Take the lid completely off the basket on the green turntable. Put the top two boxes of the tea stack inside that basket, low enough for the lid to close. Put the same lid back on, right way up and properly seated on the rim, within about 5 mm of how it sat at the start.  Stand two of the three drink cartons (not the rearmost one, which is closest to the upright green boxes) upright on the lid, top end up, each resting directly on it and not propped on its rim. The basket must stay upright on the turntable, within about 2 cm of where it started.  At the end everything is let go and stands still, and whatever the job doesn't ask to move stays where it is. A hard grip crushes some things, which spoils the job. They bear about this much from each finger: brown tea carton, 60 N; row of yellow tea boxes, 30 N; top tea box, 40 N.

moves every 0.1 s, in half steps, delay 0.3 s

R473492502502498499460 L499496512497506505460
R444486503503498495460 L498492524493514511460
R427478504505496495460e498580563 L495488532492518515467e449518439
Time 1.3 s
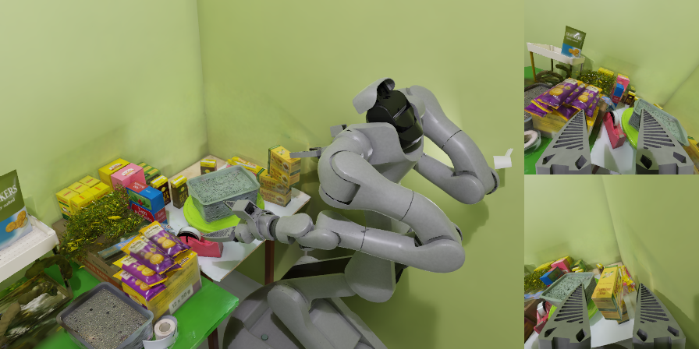C534 R538724616424537554564527572119e645682498 L465720514425536555545466583119e605678430

R425472505505494495460e489590575 L494486534492518515492e440518431
R419472502505494495469 L497486538494520515500
R444476501504496499493 L498488526497514512500
R448486504507500497500 L498488526495514511500
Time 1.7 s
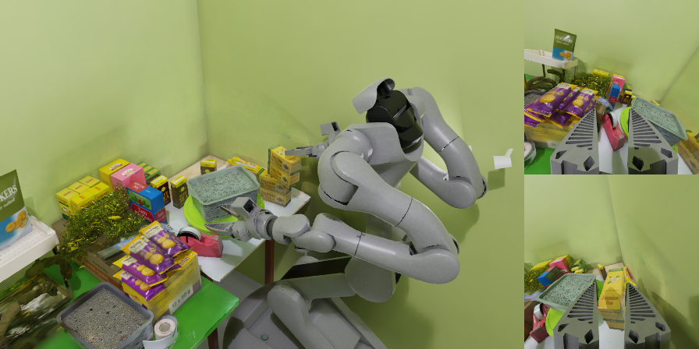C534 R529722617425539554565523573053e643691504 L464720518428534560554473580068e600680424

R436496501508502494500 L495488530492516515500e454518469
R424494501508502494500 L496488534492518515500e446520467
R450492505505502497500 L496490524495514511500
R454508502507508497500e476520523 L498490526495514511500
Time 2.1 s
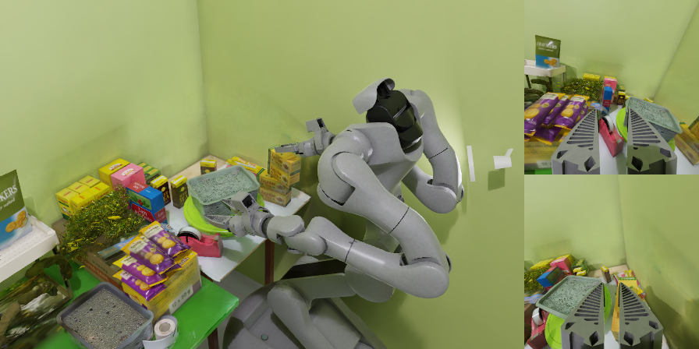C534 R516720617426540554564519574033e636703514 L464717524432530567564481574066e592683417

R446528495510514494500e478512513 L495488530493516513500
R436532493512514494500 L494484534492518517500
R457518498507510497500 L497492522493512511500
R482504500e489508512 L498496510499506506500e481504492
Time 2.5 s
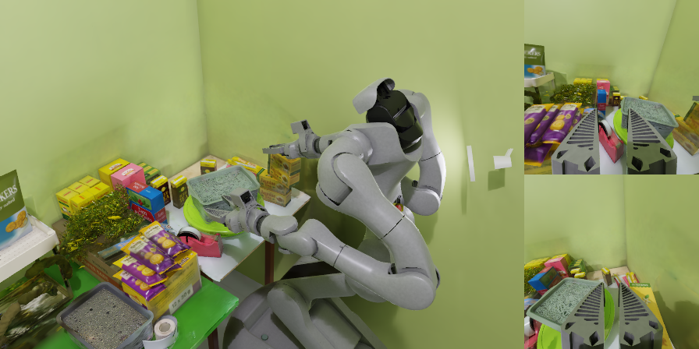C534 R505721617430540559568513572033e627709519 L464716529437528572573490568066e584686412

R497496503e504510519 Le491500496
R481518495506508499500 L499494514497508505500
R482518498507510497500e494506509 L499492514497508505500e475508494
R476526490505510497500 L497492520496510507500
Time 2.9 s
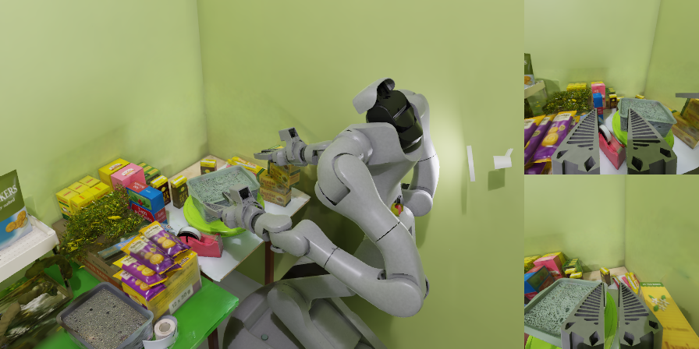C534 R499725616434540564573509568033e623711521 L463715533440527576578496563066e577689410

R482514496504508499500e489506510 L499496514497508505500e477506495
R490504498e500508518 L499498506e488502497
R486510497504506501500 L498498508497506505500
R486510497e490504506 L498498508497504503500e484504496
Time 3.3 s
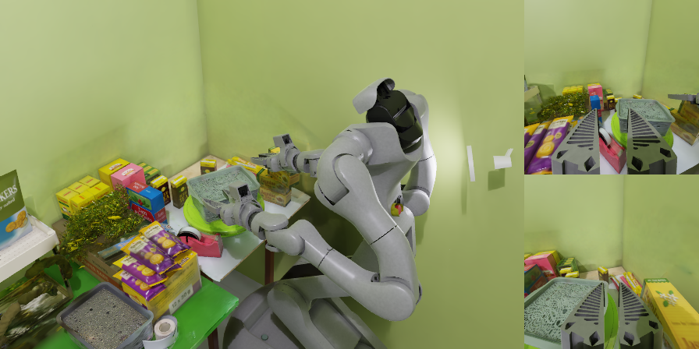C534 R495729615440538570577505563033e622712523 L463713536444526578581501558066e573690409

R482514496502506499500 L497494512499506506500
R488508497e488506509 L498496508499504504500e486504497
R490504498 L497496505499504504500
R488508497504504501500 L495494511497506505500
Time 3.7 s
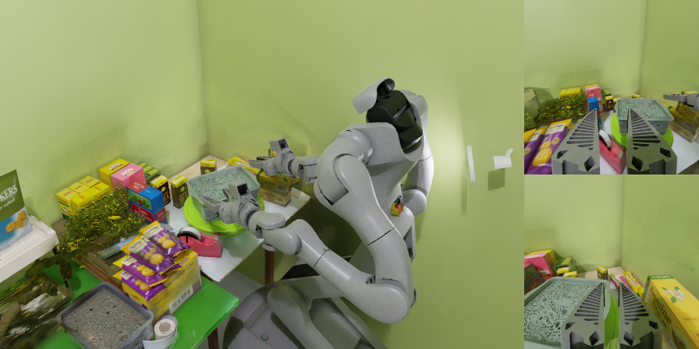C534 R493732615443537573579504561033e621713524 L463713537446526580583504555066e570690408

R491508496e492504506 L498494510497506505500e481504495
R491508496502506500500 L498496510497506505500
R488510497502506499500 L497496512496506507500
R490504498e489506512 L496496507497504505500e482502496
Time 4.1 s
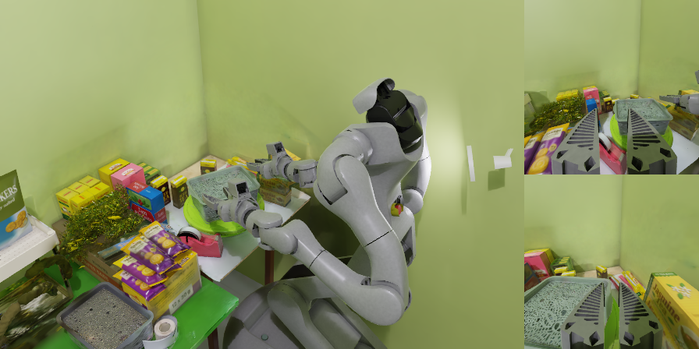C534 R492734614445537575581503558033e618714525 L463712539448526581585506552066e567691407

R492502498 L498496508499506504500
R490504498502502500500 L498496510499506504500
R491506496502504500500 L499494512499506504500
R494500499e494504509 L500496508e488500497
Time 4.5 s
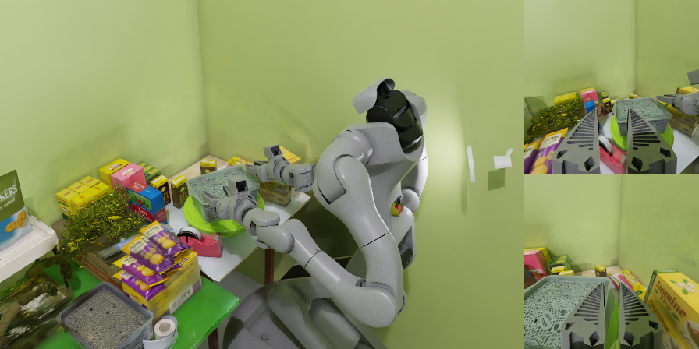C534 R490736614448536577583501556033e616715526 L463712541450526583586510549066e563692407

R494500499 L499498506499502504500
R492504498502502500500 L498496508499504504500
R491508496502504500500 L498494508499504504500
R495502497 L497494505
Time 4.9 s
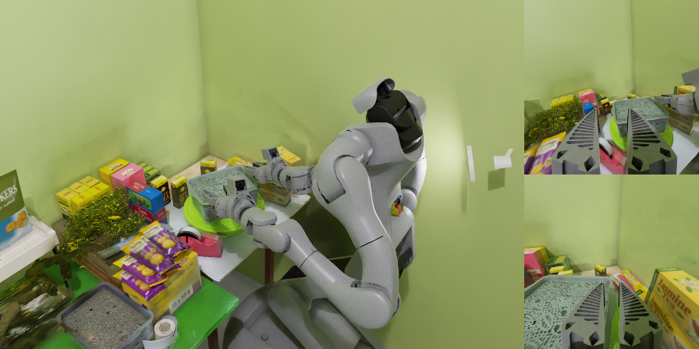C534 R489737614449536578584501554033e615715527 L463712542452525584588512546066e561692406

R496498499 L497498503
hold
hold
hold
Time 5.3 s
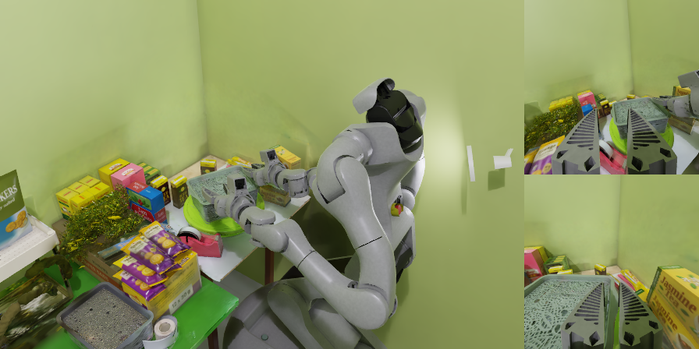C534 R488739613450535579585500553033e613716528 L462711543453525585588514545066e559692406

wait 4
R496516507 L499496512496508507500
R492534515 L498492524493516513500
R494538515 L495482538490522518500
R498534508e497498493 L493478548488526524500
R499520504500500500467e498496491 L490478551488530526500
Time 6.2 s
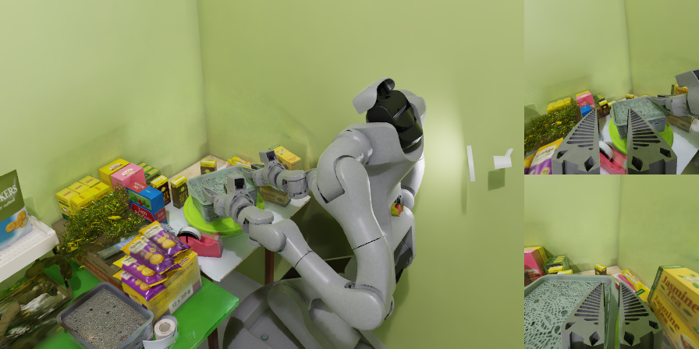C534 R487740614451535580585500553033e613716528 L463711545456525586590517541066e555693406

R502512500498500500468 L492476553488530526500
R501504502500500500488 L492474553490530526500
R501504502500500500489 L492472553490530526500
R501504502500500498489 L492474553488530526500
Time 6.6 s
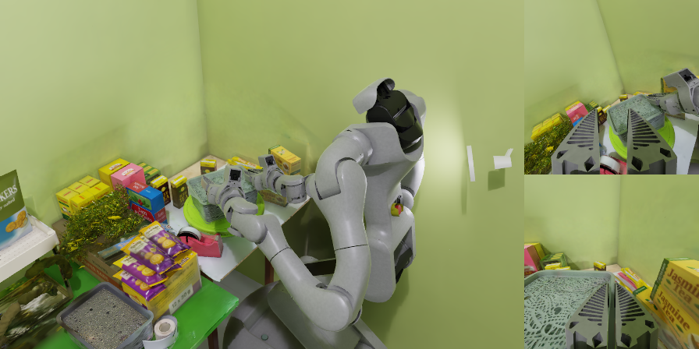C534 R487745615451534580585500553012e612716528 L462709555469528591592533521066e537693406

R501504502500500498489 L492472553487530528500
R501478502 L492474552489530528500
R501478502e499502506 L493480529494518517500e442476519
R501460502 L493480529494518517500
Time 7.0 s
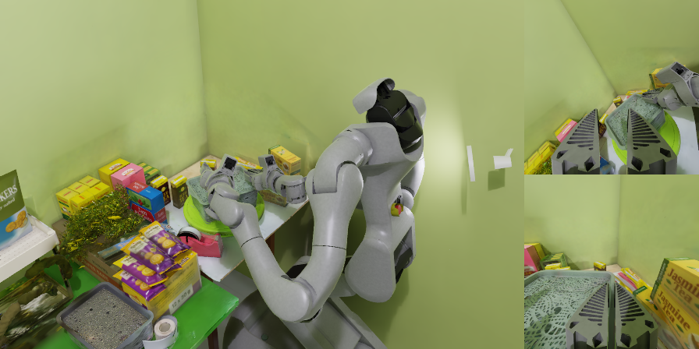C534 R487745615451534580585500553012e612716528 L462706565485532593588548498066e516689410

R504454472498492500490 L507488539491524521500
R508450448494484499490 L503480542492526525500
R509472455495484497490 L499480529495518519500
R510490447495482495490 L498482526496516518500
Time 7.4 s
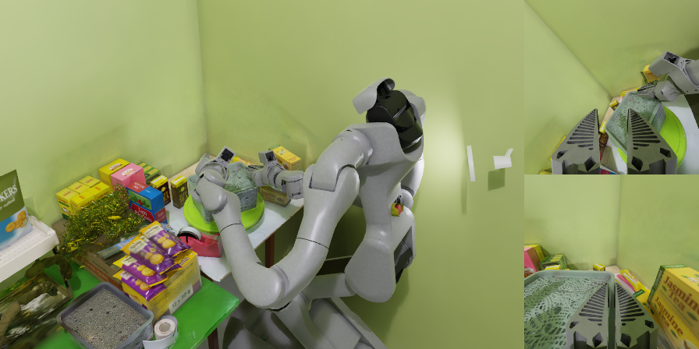C534 R487739615450535580585499553012e613716528 L463704573496537593579558480066e502683416

R514500429495478495490e554486482 L512492529492520517500
R517504428493476494490 L507486530493520519500
R519506428493476494490 L507484530495520519500
R518502424493476494490e554480482 L513486532493520519500
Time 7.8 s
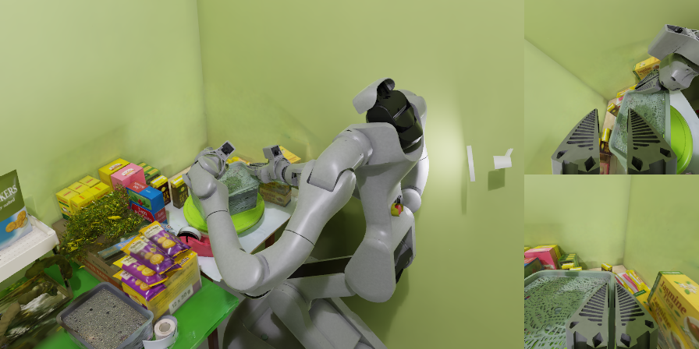C534 R489734605442538572578499563012e620715527 L465704579505543590568565466066e491678422

R517502428493476494490e548478480 L511486531496520518500
R519502428494478492490 L513484532496520518500
R519498426496476493490 L519490531494520517500
R516498430496478493490 L519488531496520518500
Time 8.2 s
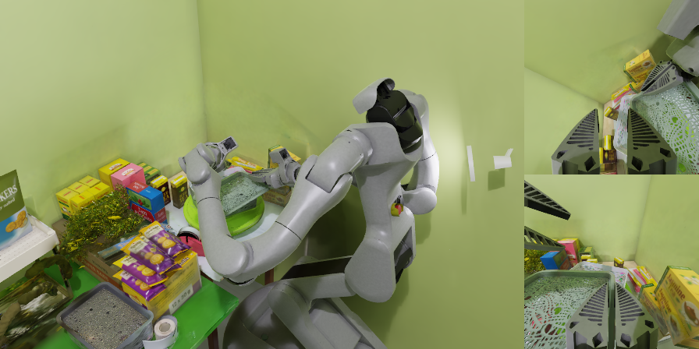C534 R493734591432543560566499575012e630711524 L469705585512549586554569452066e483675430

R517496428494478492490 L521490532496520518500
R516492424494476492490 L527494533494522517500
R514492429494478492490 L526492531496520518500e469470546
R514494433496478493490 L531494536495524519500e465462553
